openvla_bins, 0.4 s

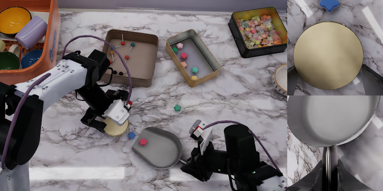R 119 199 810, -78 -2 62, 53 -54 66, 15. L -100 76 877, 50 67 55, -57 73 -38, 82. Camera 849, 1 -44 -90

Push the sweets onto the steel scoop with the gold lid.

126 129 128 127 128 125 36 144 139 123 129 134 141 126
